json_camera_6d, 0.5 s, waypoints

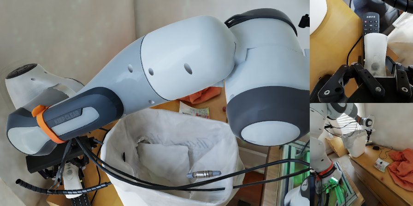R -240 213 722, 13 82 55, -92 31 -25, 58. Camera 744, 0 -70 -71
{"arm": {"position": [-0.240, 0.213, 0.722], "rotation": [0.376, 0.475, -0.796, -0.918, 0.307, -0.251], "gripper": 0.058}}

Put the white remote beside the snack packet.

{"arm": {"position": [-0.224, 0.210, 0.719], "rotation": [0.371, 0.468, -0.802, -0.915, 0.332, -0.229], "gripper": 0.019}}
